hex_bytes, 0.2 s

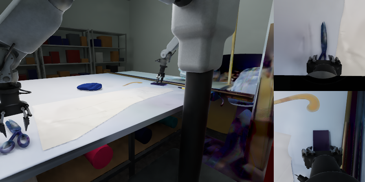R 235 280 1475, -17 98 12, 60 0 80, 88. L -450 275 476, -16 98 13, 64 0 77, 58. Camera 297, 0 24 97, 100 0 0

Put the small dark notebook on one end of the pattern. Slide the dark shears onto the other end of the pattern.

8047F882E81D7EE7FD7557F68028397FA808812CC2
